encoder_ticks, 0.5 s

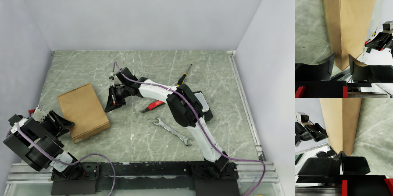R joints 47 136 104 -18 -40 41, 285 186 77, -13 81 -57, 29 -52 -80, 0. L joints 52 80 33 -38 48 13, 200 365 58, 64 -41 -65, 33 -62 71, 51. Camera -189 2 958, 52 -1 -85, -1 -100 1
2581,3596,3235,1847,1588,2520,0,2640,2954,2421,1610,2599,2199,51

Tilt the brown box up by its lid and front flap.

2598,3635,3257,1867,1610,2533,0,2603,2928,2398,1651,2587,2145,50
